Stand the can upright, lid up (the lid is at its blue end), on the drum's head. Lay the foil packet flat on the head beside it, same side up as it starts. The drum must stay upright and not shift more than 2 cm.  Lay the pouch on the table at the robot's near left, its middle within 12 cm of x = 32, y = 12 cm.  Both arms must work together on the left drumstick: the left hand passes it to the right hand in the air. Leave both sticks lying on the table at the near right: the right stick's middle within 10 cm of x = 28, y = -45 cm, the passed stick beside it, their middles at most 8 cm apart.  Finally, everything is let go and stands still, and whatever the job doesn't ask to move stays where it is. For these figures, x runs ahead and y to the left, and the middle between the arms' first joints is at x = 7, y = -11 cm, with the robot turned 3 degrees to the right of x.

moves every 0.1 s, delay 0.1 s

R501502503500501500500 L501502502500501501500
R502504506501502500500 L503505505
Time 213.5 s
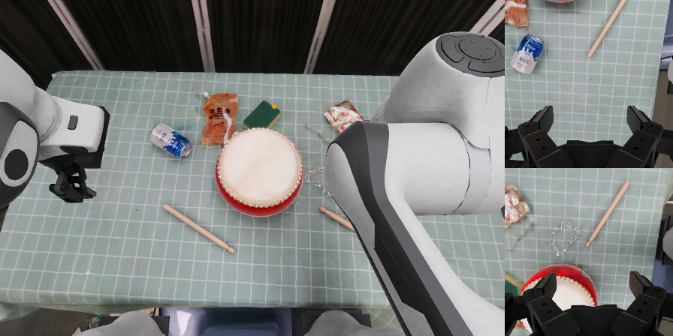C569 R552643299500600498504498400085e555558182 L426642301499600501500501400085e429558182

R505509515501506500500 L507511512499504503500
R508514523502509500500 L512519518499507505500
R511521532500513500500 L516528525498510507500
R514527538499515500500 L518535530498512509500
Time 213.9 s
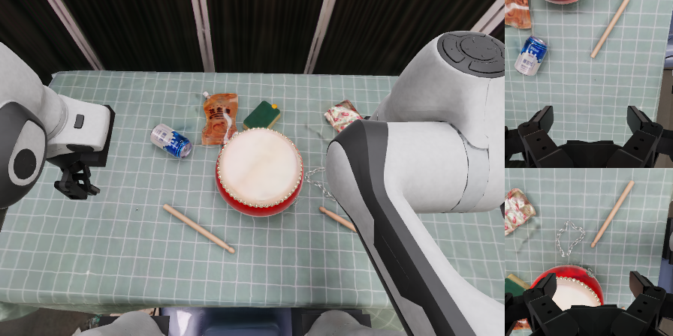C569 R553644303500600501500501400085e554557185 L427643304498600503498503400085e429557184

R515529542498517500500 L519539533498513510500
R515530545497517500500 L519539535498513510500
R514529546497518500500 L519538536498512510500
R514529547498518500500 L519536537499512509500
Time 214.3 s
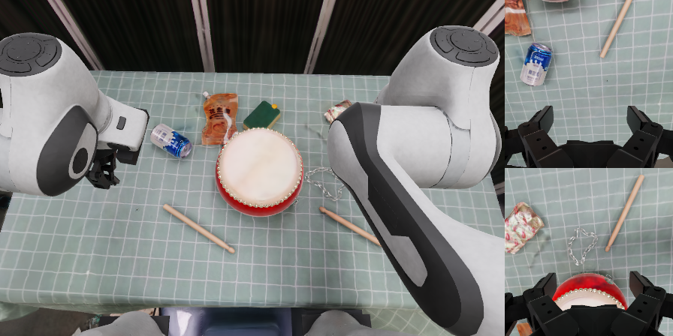C569 R557651313500600502485502401085e553553197 L433653312489599504485503401085e430553196

R513529546498517500500 L520535537499511509500
R513529545498517501500 L520535537500511509500
R512529544498517501500 L521536537500511509500
R512530544498518501500 L521536537501511509500
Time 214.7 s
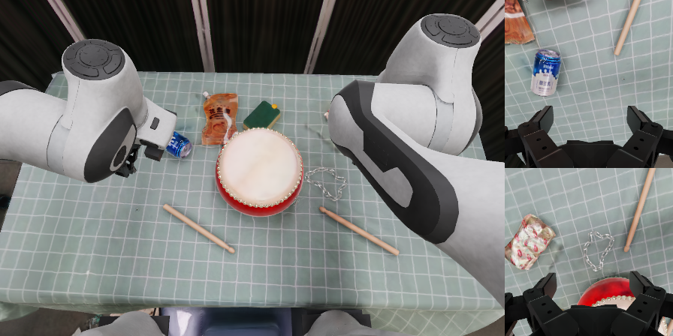C569 R561659325501600501469501405085e554550214 L438662321481598507472502404085e431550210

R511531544499518501500 L520537537501511509500
R511532544499518501500 L520538537501510508500
R511532544499517501500 L518540537502510508500
R511533544499517501500 L516541537502510507500
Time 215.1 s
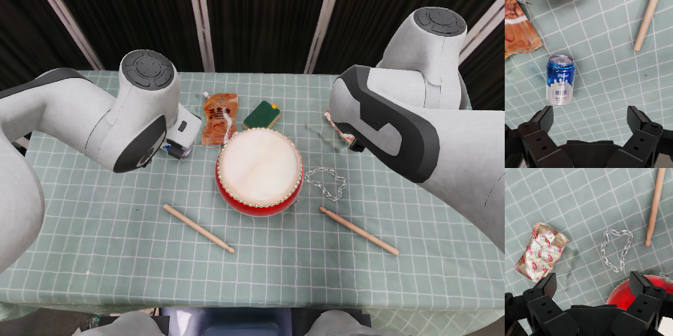C569 R565666336501600501454501411085e555551229 L444671331474596513460501408085e433550225

R511533544499517501500 L513544535502510507500
R511534543499518501500 L511545534502510506500
R511535543499518501500 L507544531502510506500
R511535542500518501500 L505542527503509505500
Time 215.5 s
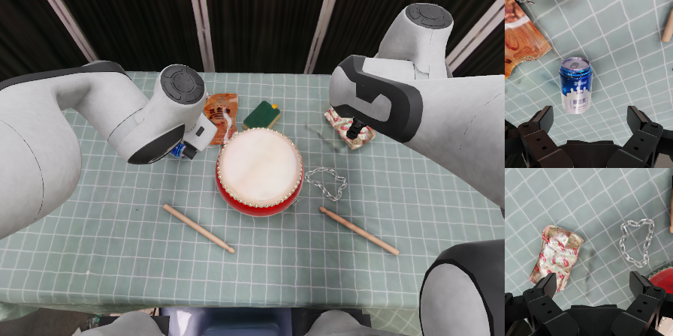C569 R568675347501600500441501419085e556554244 L447681339468593519449500414085e434553239

R512536542500518501500 L502534521502506503500
R513536542500518501500 L500526516502504502500
R510527531500513501500 L498516512
R509525530500512502500 L498509509
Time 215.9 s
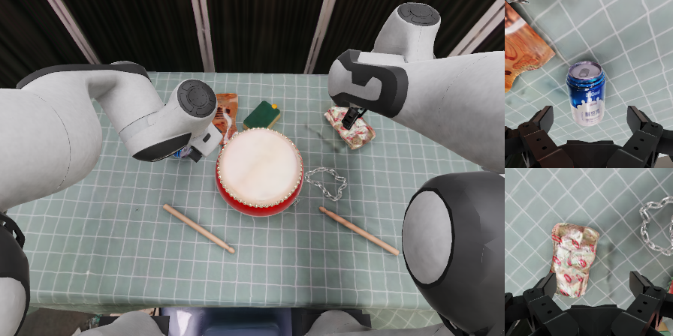C569 R572683358501600500429501429085e558559256 L448690344466591523443499418085e434556249

R507523527500512502500 L499506507
R507521526500512501500 L500505505
R505517520500509501500 L500505504
R504517517500508501500 L500506502
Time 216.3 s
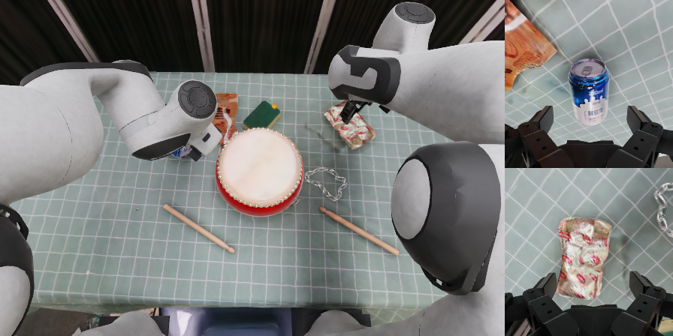C569 R574689364501600500423501436085e559564264 L448691345465591525443500418085e434557251

R503516515500508501500 L500505502
R503515514500508501500 L500503501
R503514513501507501500
R503514513501506501500
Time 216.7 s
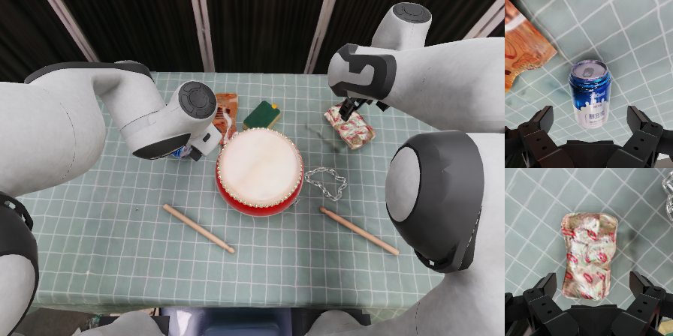C569 R575692367501600499420500440085e559567268 L448693346466591524443500418085e434558253

R502513511501506501500 L500498499
R502513510500506501500 L500498499
R502513509500506501500 L500498499
R502512509500505501500 L500498499
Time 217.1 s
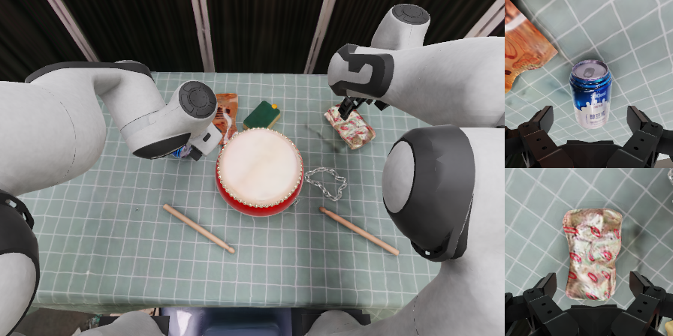C569 R575694369501600500418500443085e560568270 L448693346466591524443500418085e434558253

R501510507500504501500 L500498499
R500508506500504501500 L500498499
R500506505501503500500 L500498499
R500505504501503500500 L500498499
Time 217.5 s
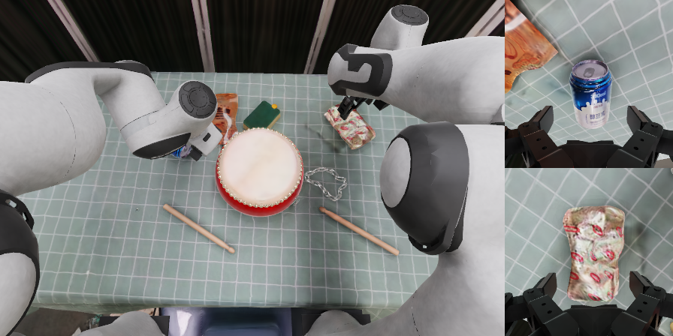C569 R576696370500600499417500444085e560570272 L448693346466591524443500418085e434558253

R500505504500503500500 L500498499
R500505503 L500498499
R499504503 L500498499
R499502502 L500498499
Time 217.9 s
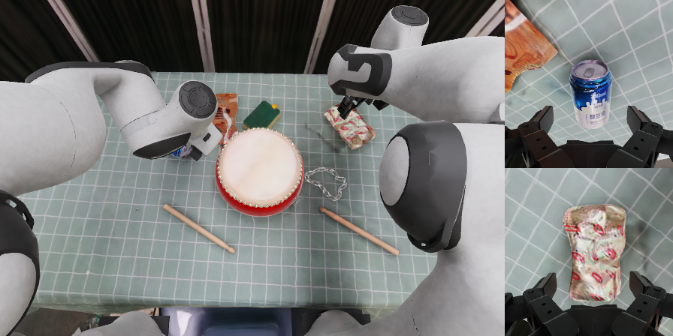C569 R576697371500600500416500446085e560570272 L448693346466591524443500418085e434558253

L500498499
hold
hold
L499500498
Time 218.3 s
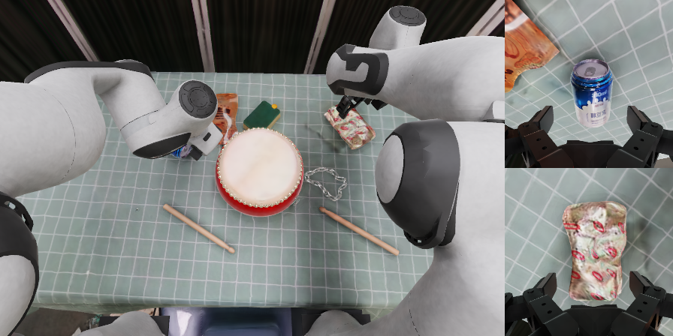C569 R576697372501600500415500447085e559571273 L448692347466591525443501418085e434558252

R500499498 L499501498
R500499498 L499501498
L499501498
L499501498
L499501498
L499501498
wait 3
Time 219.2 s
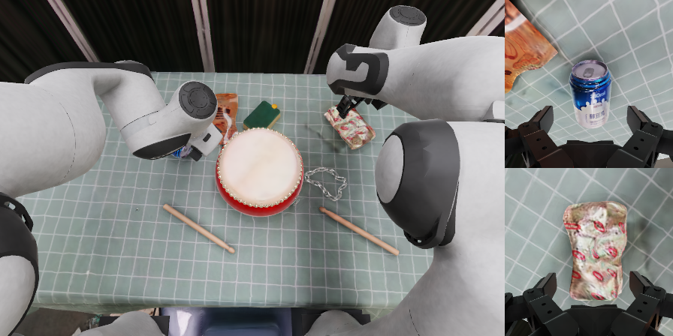C569 R576697372501600500415500447085e559571273 L448692346466591524443500418085e434558252

hold
R500502498 L498502501
R500505498 L497505502
R500515498 L493513504500498500500
R500524498500499501500 L491521507500497500500
R500533499 L489532509
R500539502 L489541512
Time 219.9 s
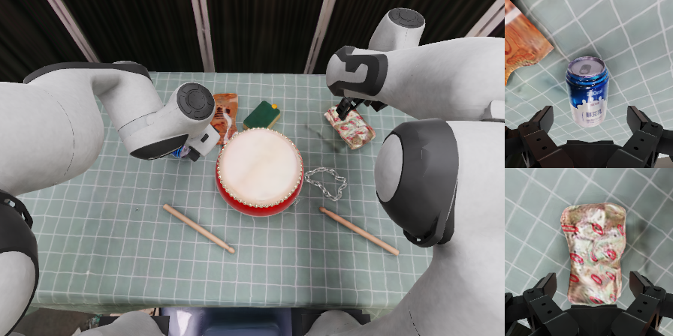C569 R576699371500600498415499447085e559572274 L445694346464590524444500417085e433558254

R501536503 L491544515
R501531504 L493544518
R500523505502498500500 L496537518
R500516506502498500500 L499530518
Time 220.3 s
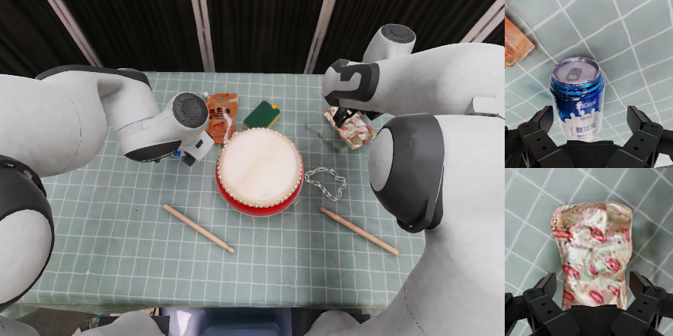C569 R576709370500600498415499448085e560575278 L441703346464590523445499416085e433562260

R500512507502498500500 L500523515
R500511506502498500500 L501518512
R500512506502498500500 L503514511
R500512506502498500500 L504511511
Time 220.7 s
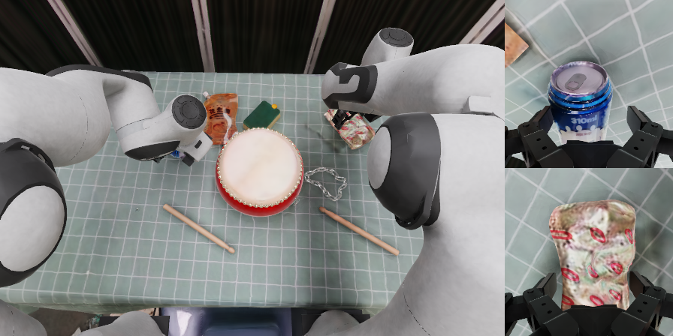C569 R576710370500600498415499448085e560576279 L439707348464590523445499416085e432564264

R500511506 L504509510
R500511506 L504509510
R499510506 L504509510
R499510506 L504509509
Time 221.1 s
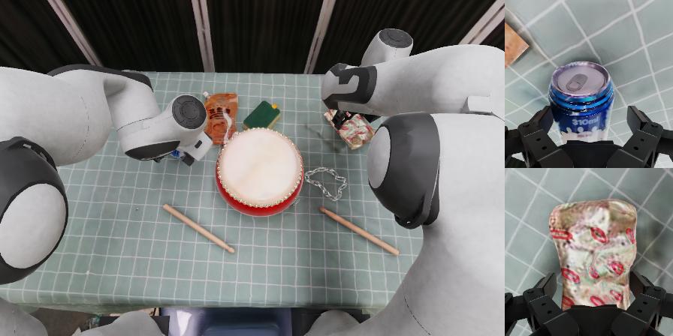C569 R576711370501600498415500448085e560577279 L440708349464590523445499416085e432565265

R499509505 L503507507
R499508504 L502505504
R500506504 L501501502
R500505503
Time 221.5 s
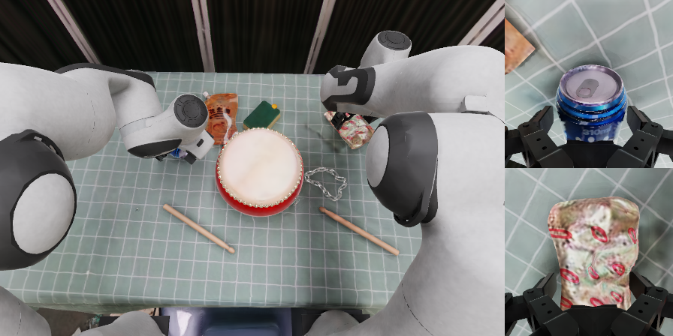C569 R576712371501600499416500446085e560577279 L441711351465591523445500417085e432567268

R500503502500500501460 L499497499500499500460
R500502501500500501460 L499496498500499500460
R501500501500500501460 L499497498500499500460
R501501499500500500460 L499497498500499500460
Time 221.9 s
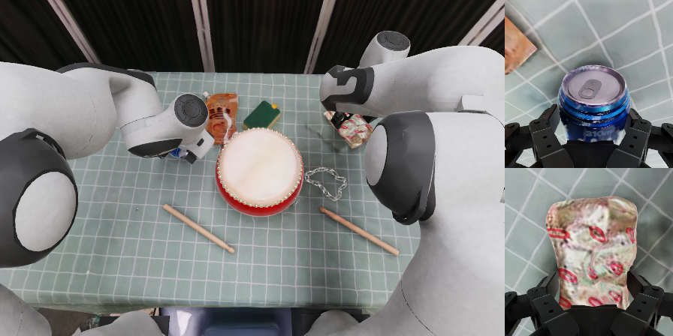C569 R576713372500600500416500446079e560578280 L441711351465591523445500416066e433567268

R501501498500500500460 L499497498500499500460
R501501498500500500460 L499497498500500500460
R501501498 L499497498500500500460
R501501498 L499497498
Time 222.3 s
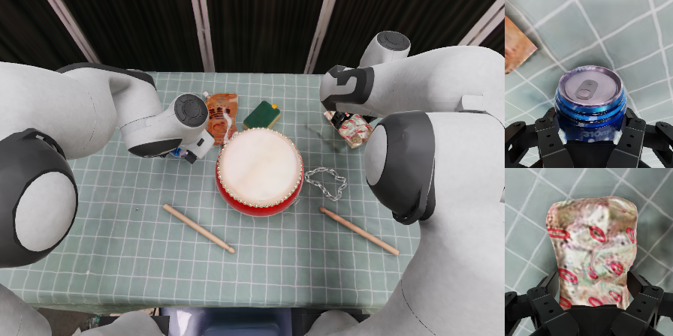C569 R576713372500600500416500446079e560578280 L441711351465591523445500416062e432567268

R501501498 L499497498
R501501498 L499497498
R501501498 L499497498
R501498498 L499494498
R500495498 L499491498
R498485496 L500483498
R495476494 L502476498
R488466489 L505468495
R481457484 L508463493
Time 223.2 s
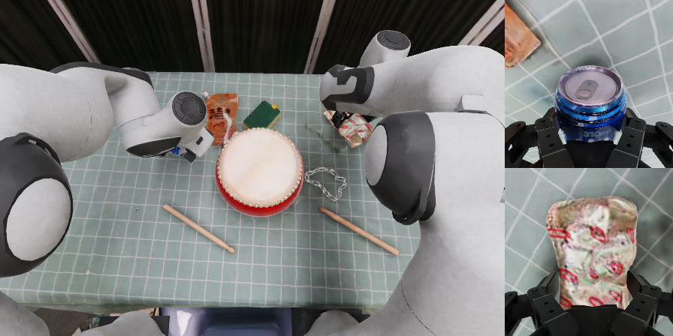C569 R575712372500600501416501446079e560578280 L441707351465591524446502416062e432565265

R477452479 L509463490
R475451472 L510465489498501502490
R479457471497503500490 L507473490498501502490
R484464472497503500490 L505481492498502502490
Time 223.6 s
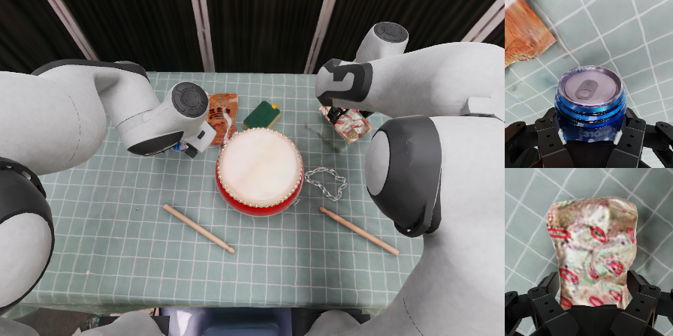C569 R570705372500600502417501444078e558574276 L444697350466591524447502415062e433561258

R490473475497503499490 L503490494498502502490
R495479478498503499490 L501496495497502501490
R497482481498503499490 L501499497497501501490
R498483482498503499490 L501499498497501501490
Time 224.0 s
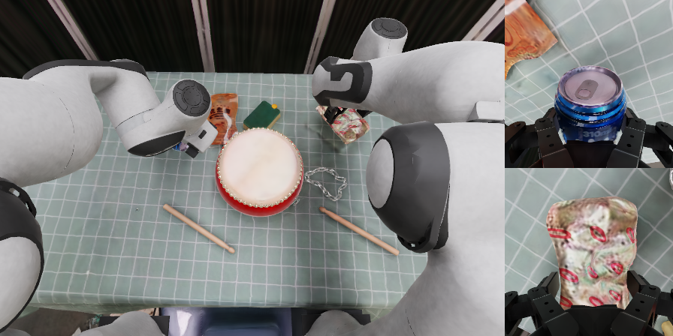C569 R567702370499600502417500444078e557571273 L444694348465591524447502416062e433559255

R498482484498503499490 L501498499
R498482484498503499490 L501498499
R499482486 L501498500
R500482491 L500497502
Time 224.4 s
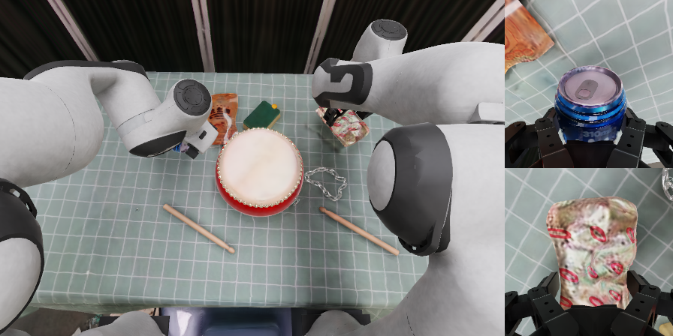C569 R566701367499600500416499446078e557570272 L445694347465591523446500416062e433559255

R501486496 L499497503
R503491499 L499498504
R504498501 L499499503
R503503502 L500500502
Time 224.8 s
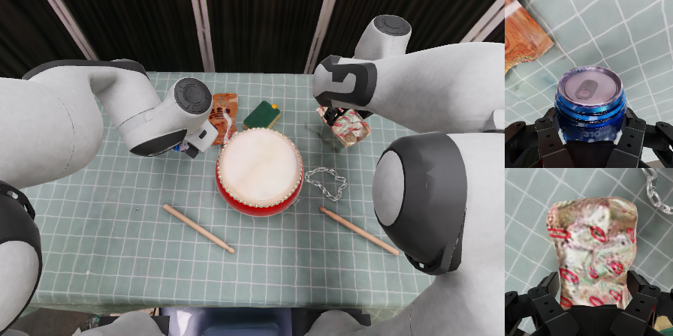C569 R566696365499600500415499447078e556567268 L445693347465591522446500416062e433559254

R502505503
R501505503
R500504504
R500504504
R500503504
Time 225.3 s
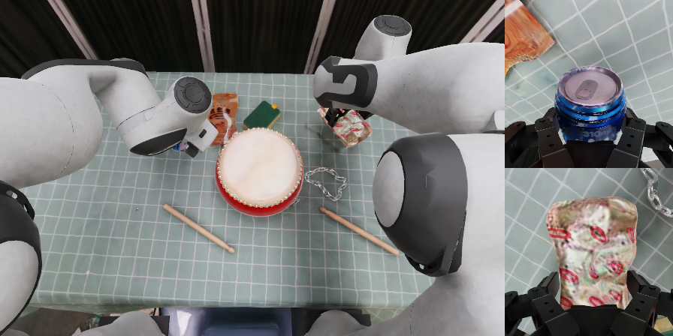C569 R566696364500600499416500446078e556566268 L445693348465591523446500416062e433559254

R501502505
R501501505
R501500506
R501500505
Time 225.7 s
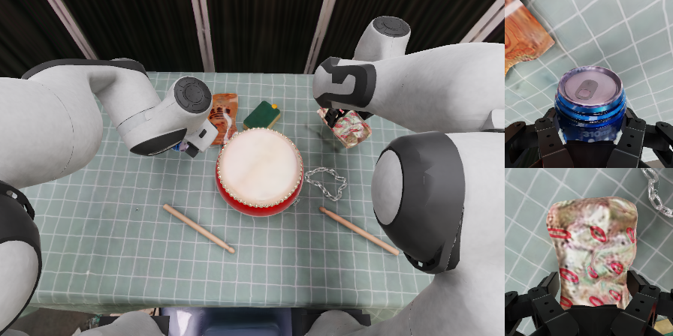C569 R566697364500600499416499446078e556567269 L445693348465591523446500416062e433559254

R500500503
hold
hold
hold
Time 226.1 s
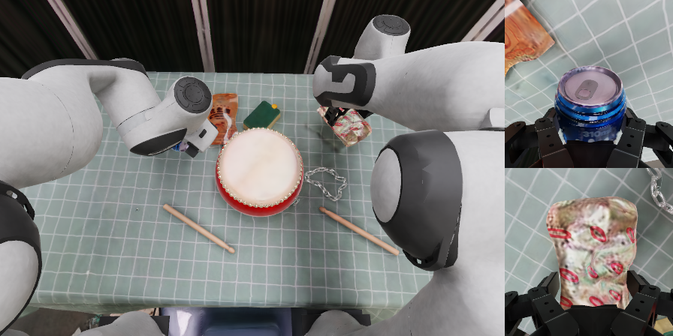C569 R567697366500600499416500446078e556567269 L445693348465591523446500416062e433559254

hold
R497497498 L501501500
R495495497 L502500500499499499490
R488489492 L504497498498498497490
R481482487 L506495497497497496490
R474473481 L507491496497497494490
R469466474 L508488495497496493490
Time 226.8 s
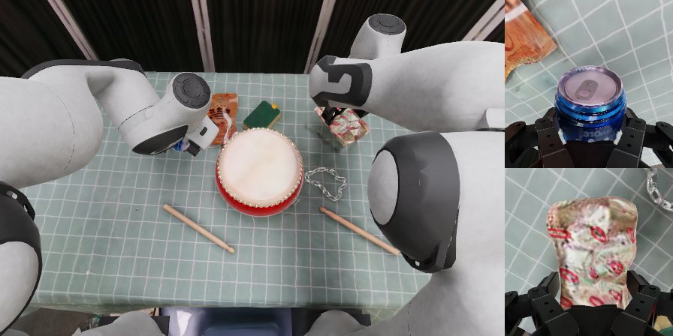C569 R564696366500600500416500446078e555567268 L446693347467593519448499414062e433558254

R466462467 L507485494497496493490
R466460463 L506483493497495493490
R466461461 L505481492497495493490
R467462461 L505480491497495493490
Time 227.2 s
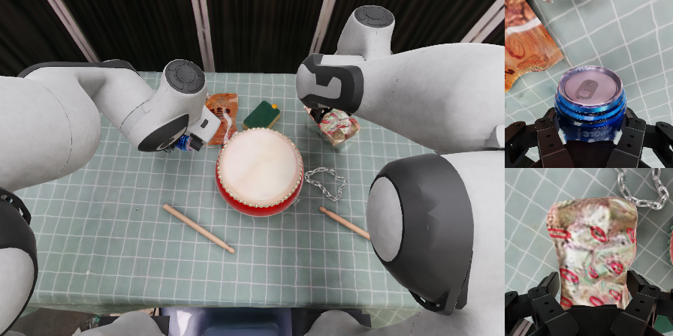C569 R554687362501600501416501447078e552562261 L450692346475596513453500412062e433558253

R467464461 L505480491497495493490
R468465462 L505481491497495493490
R468466462 L505481491497495493490
R467467462 L504482492498495493490
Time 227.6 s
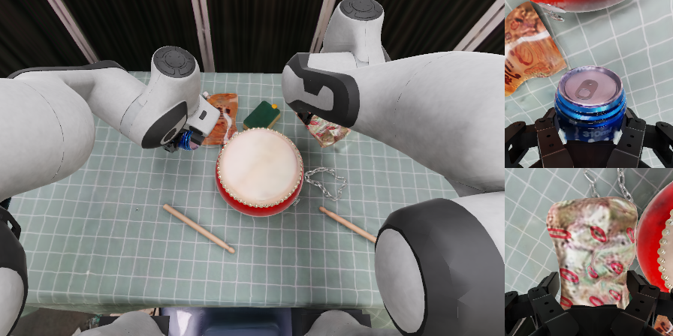C569 R544678356500600501415501447078e551557252 L453688344483598507459499409062e433557250

R467469462499501500490 L504482492498495493490
R467470462 L504482492498495493490
R466473461 L504482491498495492490
R466476460 L504481492498494492490
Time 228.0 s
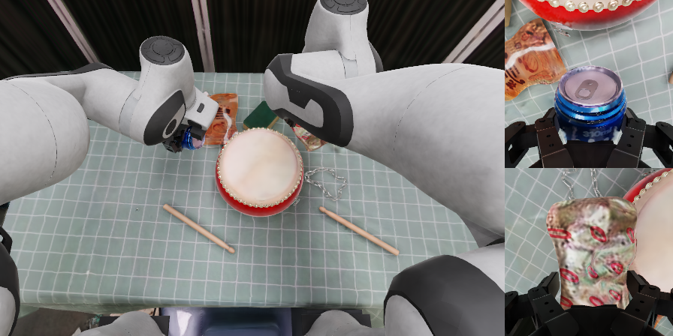C569 R533670349500600501415500448078e550554243 L456685342491600502464499407062e433555247

R465482460 L504481492498494492490
R465487460 L503481492498494493490
R467497461 L503482492499494493490
R469506462 L504482492499494493490
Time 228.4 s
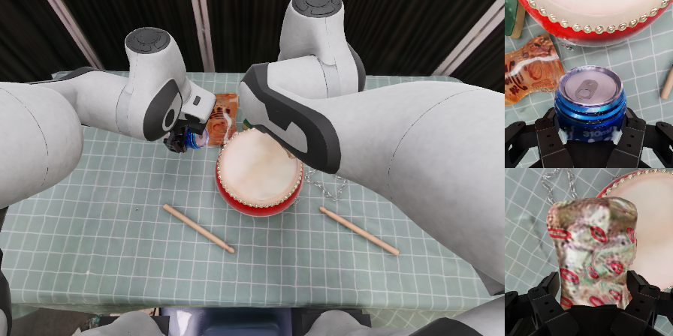C569 R521665342500600501415500448078e549552236 L459681340501600498470499405062e433554245

R476517466 L504482492499494492490
R481525472 L503482491499494492490
R490528480 L502482491499494492490
R495528486 L502483491499494492490
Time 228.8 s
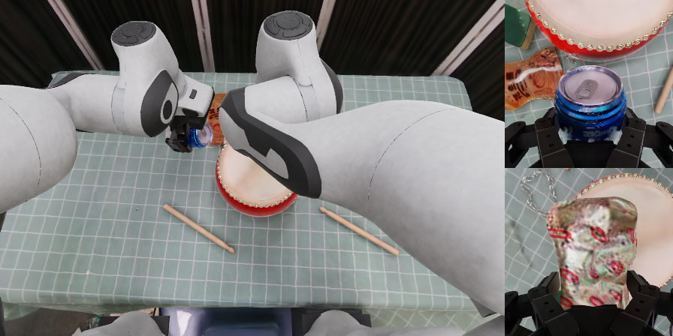C569 R513669334501600500415500447078e548552234 L463678338511599496476499403062e433554242

R499523491 L502483490500494492490
R500518494 L502484490500494493490
R499512495 L501484489500494493490
R500508495 L500485488500494493490
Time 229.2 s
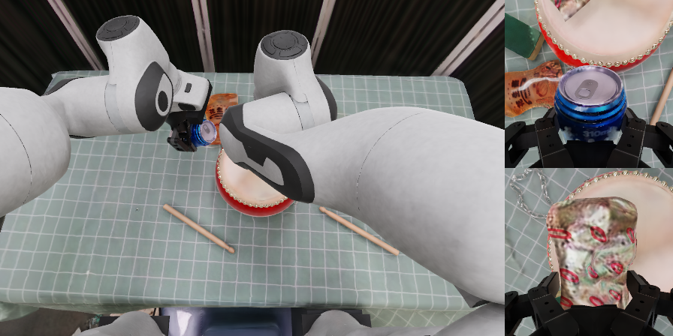C569 R513675333500600500415500447078e547552236 L467674337521598495482499402062e433553239

R500505495 L500485487500493492490
R500503495 L499485487500493492490
R500503495 L498486487500493493490
R500503495 L498486487501493493490
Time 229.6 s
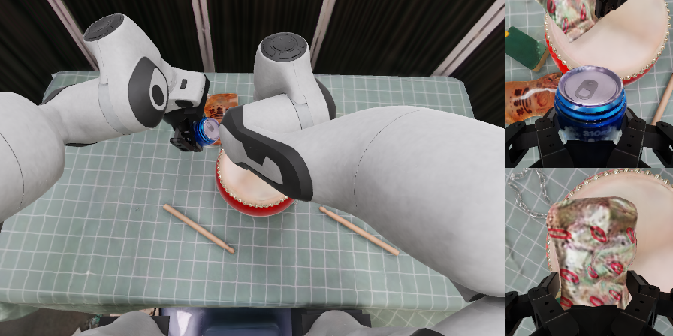C569 R512676333500600500415500447078e547552237 L470670335531595495487499401062e433552236

R500502495500500500514 L498486487501493493490
R500501496500500500507 L498486486501493492490
R501500497500500500507 L497486486501493492490
R502498499501500500505 L497487486501493492490
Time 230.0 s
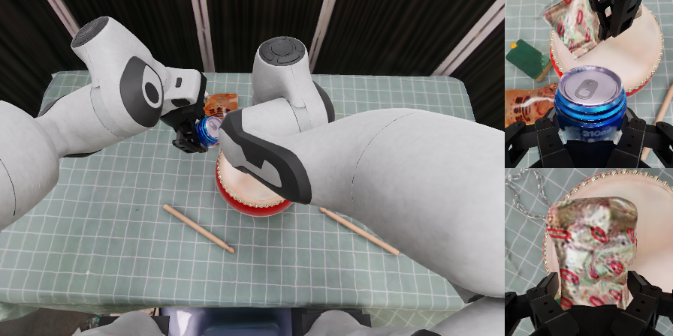C569 R512677332500600499415500447082e547552237 L474667333540592496493499400062e433551233

R503494500 L498487486501492493490
R503490499 L499487486501492493490
R502479498500499500500 L501487486501492492490
R502470497500497500500 L501487485502492492490
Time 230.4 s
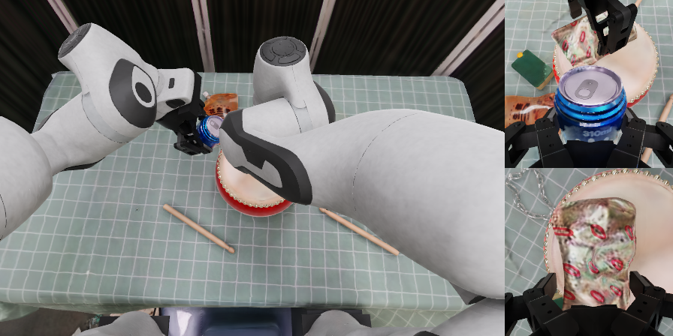C569 R512677332500600500415500448085e547552236 L477663332549587499500499400062e434551229

R503462492500491501500 L502487484502492491490
R504457489501485501500 L503487483502492490490
R505460483501479502500 L505486482502491489490
R506466477501475503500 L506486481502490488490
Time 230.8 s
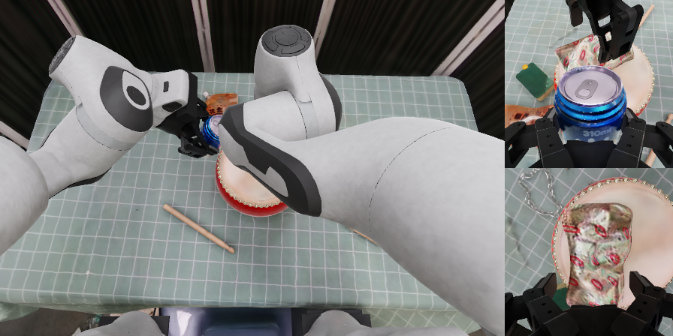C569 R513666332500600504421502439085e549551228 L481660329560580503507499400062e434550224

R508476470501473505470 L510486479503488486490
R509484465500472506470 L512487477504487484490
R510490461500472506471 L515491474505485482490
R508494460500472506486 L516495473505484482490
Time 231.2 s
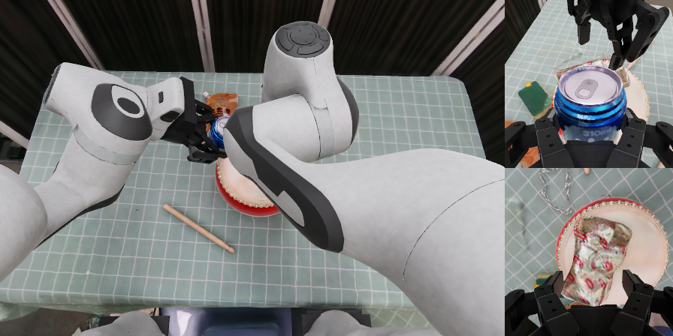C569 R515661326498600506437503422062e551550219 L488656326572569511516499401062e434550219

R505497459500471507500 L514504473506483483490
R503499459500471508500 L512511475506483483490
R502500460500471509500 L505521479506485486490
R502501462500471509500 L500529483505488489490
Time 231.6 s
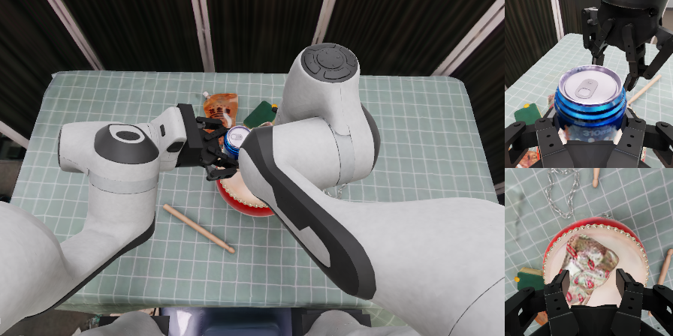C569 R519661317494600505461502408055e555551209 L497655320583550526531499405062e434550214

R501502462500471509500 L494532488503491494490
R500503463500471510500 L493533493500494497490
R499503464499472510500 L493527497499497499490
R498502467499475509500 L494521498
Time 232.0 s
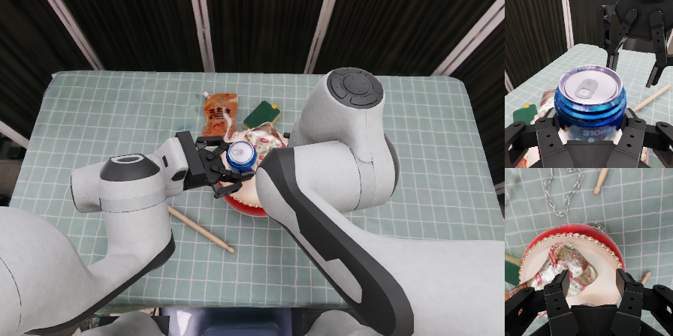C569 R523664307488599503490502400055e561552201 L498663317584542535539501408062e434550217

R497500470498478508500 L494515499
R494497477498485507500 L493510501
R493496480498487507500 L493507502
R493496483498488507500 L492506502
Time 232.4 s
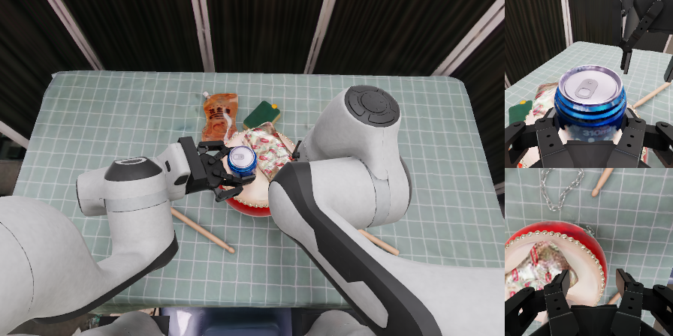C569 R524665301485599501505502400055e564554197 L498666316584542535538501408062e434550220

R494497483497488507500 L492506502
R494498483497488507500 L492507502
R494497484497489507500 L492507502
R493497484497490506500 L493507501
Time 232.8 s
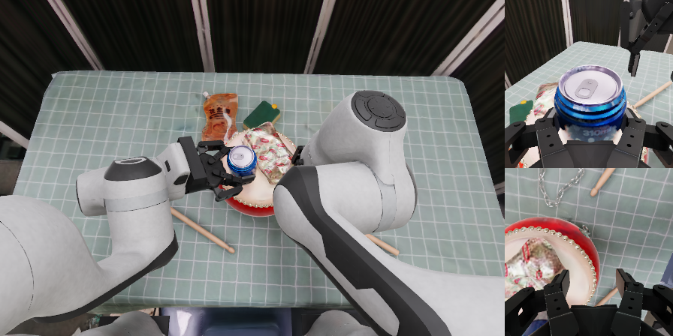C569 R525666299483599499514501401055e566554195 L498666316584542535539501408062e434550220

R493496484498490506500 L495506500
R492495486498492506500 L498504499
R492495489498493506500 L500501498
R492494491498495505500 L500501498
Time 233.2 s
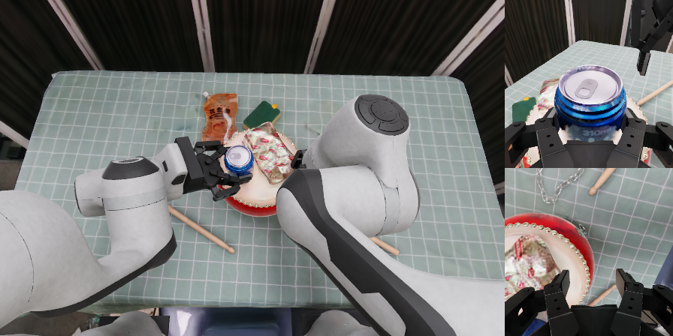C569 R525666297482598497519501402055e567555194 L496667317583542536540500408062e434550222

R492494492498496505500 L500501498
R492494492498496505500 L500501498
R492494492498496505500 L500501498
R493495493498497505500 L500501498
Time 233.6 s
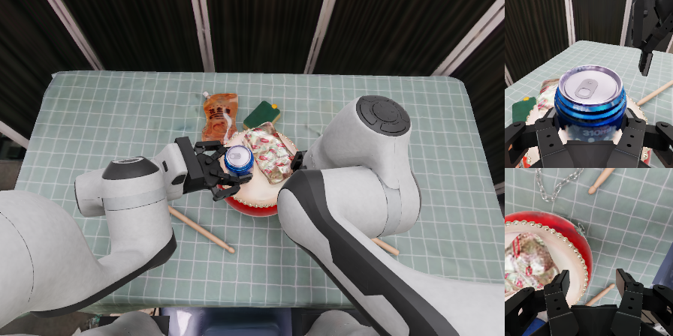C569 R525666296482598497521501402055e568555194 L496667317583542536540500408062e434550222

R494496496499498503500 L500501498
R497497498 L500501498
L500501498
L500501498
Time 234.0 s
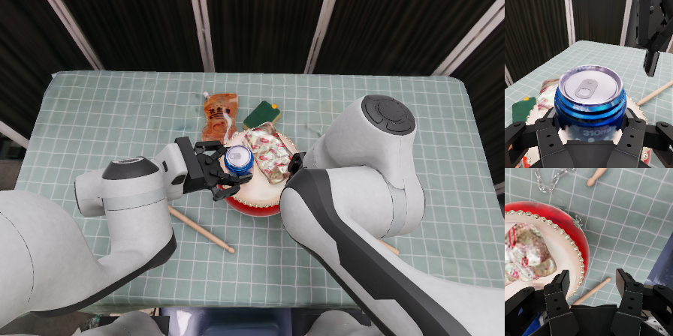C569 R523665294478598495524500403055e570556193 L496667317583542536540500408062e434550222

L500501498
L500501498
L500501498
L500501498
L500501498
L500501498
L500501498
L500501498
L500501498500500501523
L500501498500500501523
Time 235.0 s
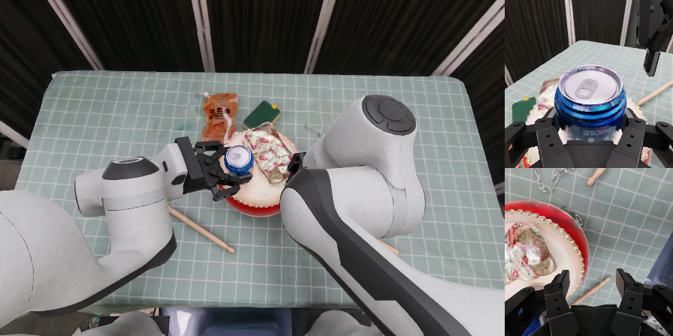C569 R523664294478597495524500403055e570556193 L496667317583542536540500408062e434550222

L500501498500500501523
L500501499500500500518
L499498501500499500506
L499497503
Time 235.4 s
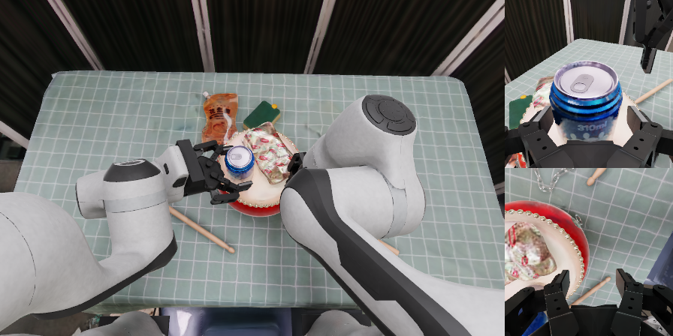C569 R523664294478597495524500403055e570556193 L497668316583542535539499408085e434550222

L499497503
L499497503
L499497503
L499497503
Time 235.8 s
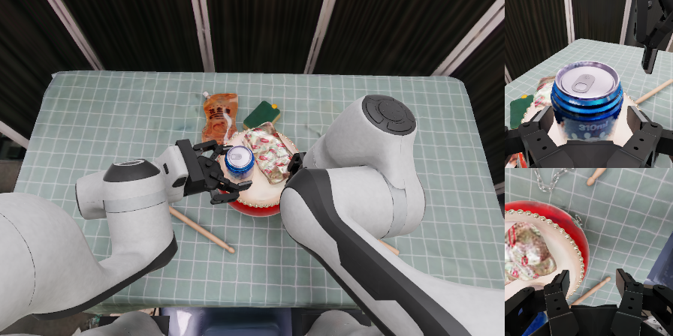C569 R523664294478597495524500403055e570556193 L497668316583542536540500408085e434550221

L500498502
L500499502
L497498500
L494497499
